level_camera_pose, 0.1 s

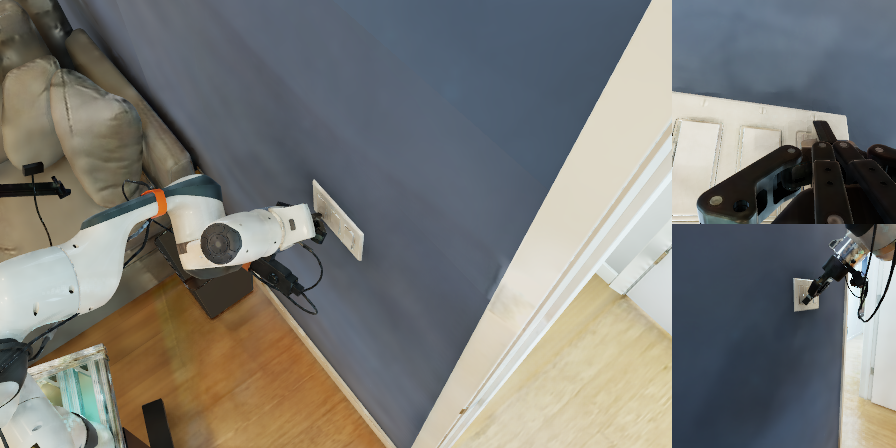R -42 1139 672, 43 71 56, -80 1 60, 0. Camera 1515, 0 87 50, 100 0 0
R490785418543571556420501560000

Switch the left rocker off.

R490785420543571556421500561000
